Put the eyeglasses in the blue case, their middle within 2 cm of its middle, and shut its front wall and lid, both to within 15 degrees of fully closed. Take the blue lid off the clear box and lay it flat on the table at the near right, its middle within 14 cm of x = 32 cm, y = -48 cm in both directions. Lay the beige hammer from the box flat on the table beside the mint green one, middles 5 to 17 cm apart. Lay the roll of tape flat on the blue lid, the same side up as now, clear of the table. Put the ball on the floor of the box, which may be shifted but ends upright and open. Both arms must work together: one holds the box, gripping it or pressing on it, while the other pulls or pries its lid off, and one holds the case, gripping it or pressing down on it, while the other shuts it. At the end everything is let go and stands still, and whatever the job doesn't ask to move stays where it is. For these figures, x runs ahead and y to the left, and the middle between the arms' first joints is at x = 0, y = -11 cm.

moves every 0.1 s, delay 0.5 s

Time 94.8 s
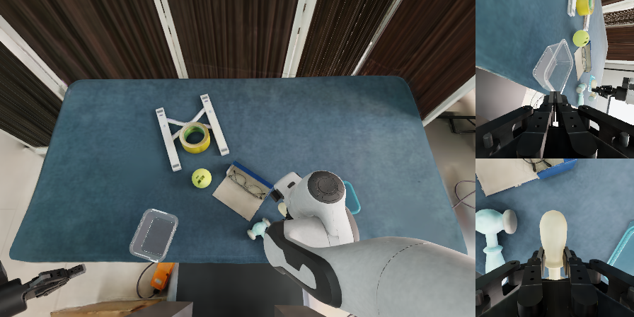C567 R536703285500600500580500560021e548552214 L394680249573553543545415527001e413551188

R496506498
R496504497
R496502497
R496502497500499500529
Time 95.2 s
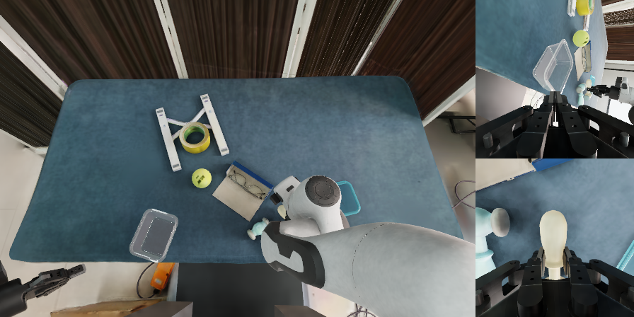C567 R537710285500600500580500560021e546554221 L394680249573553543545415527001e413551188

R496502497500499500529
R497502497500500500529
R498502497499500500520
R500501497499500500508
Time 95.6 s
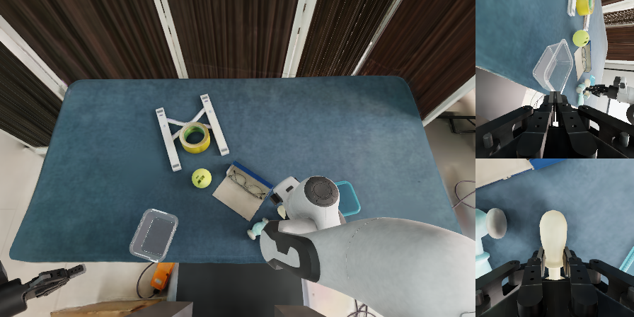C567 R537711285500600500580500560021e545555223 L394680249573553543545415527001e413551188

R501501498
hold
hold
hold
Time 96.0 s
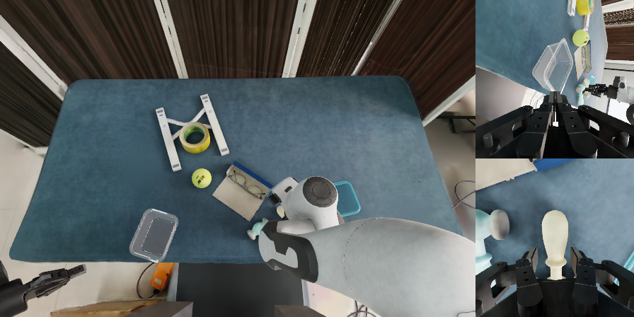C567 R536711285500600500580500560046e544555223 L394680249573553543545415528001e413551188

hold
hold
hold
hold
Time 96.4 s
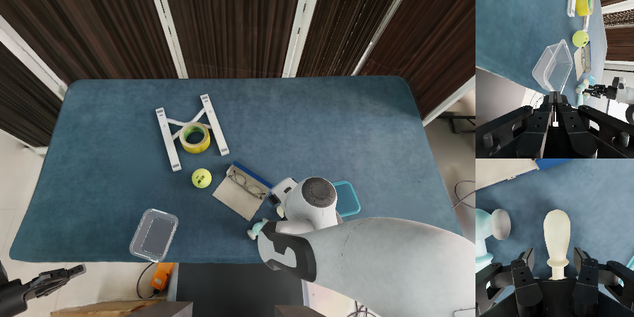C567 R536712285500600499580500560049e544555224 L394680249573553544545415527001e413551187

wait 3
R501476499
R501453499
R499431501
R497415502
R489416505504501501500
R484425506504501500500
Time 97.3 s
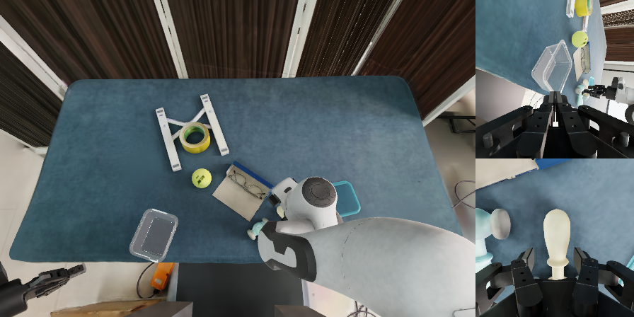C567 R536712284500600499580501561049e545555222 L394680249573552544545415527001e413551187

R466452515503500499507
R448475524502498497507
R433495533501497496513
R424506538500497497506
